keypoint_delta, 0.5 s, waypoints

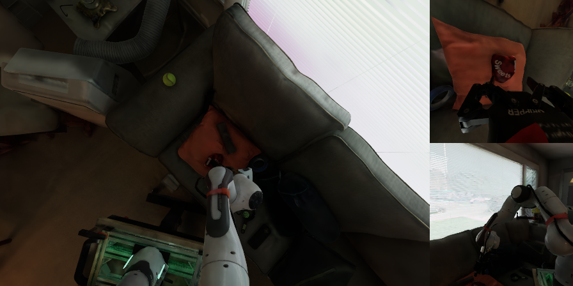R 17 894 -52, -37 88 30, -73 -47 50, 89. Camera 1133, 0 100 7, 100 0 0

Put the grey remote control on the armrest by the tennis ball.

R538506601541489549492528433
